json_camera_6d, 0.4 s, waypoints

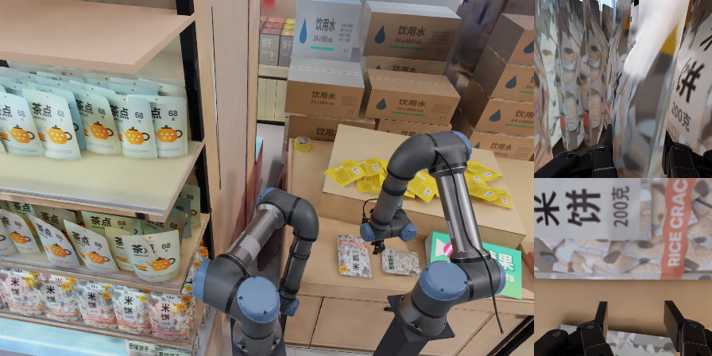R 516 338 1638, -6 77 64, 7 -64 77, 49. L -317 416 1396, -98 -4 19, 17 -60 78, 36. Camera 1165, 5 -77 -64
{"right": {"position": [0.516, 0.338, 1.638], "rotation": [-0.996, -0.091, 0.010, 0.066, -0.637, 0.768], "gripper": 0.049}, "left": {"position": [-0.317, 0.416, 1.396], "rotation": [-0.083, -0.799, -0.596, 0.171, -0.601, 0.781], "gripper": 0.036}}

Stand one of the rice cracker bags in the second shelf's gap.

{"right": {"position": [0.516, 0.338, 1.638], "rotation": [-0.996, -0.090, 0.010, 0.065, -0.635, 0.770], "gripper": 0.050}, "left": {"position": [-0.318, 0.417, 1.396], "rotation": [-0.084, -0.798, -0.597, 0.165, -0.602, 0.782], "gripper": 0.044}}
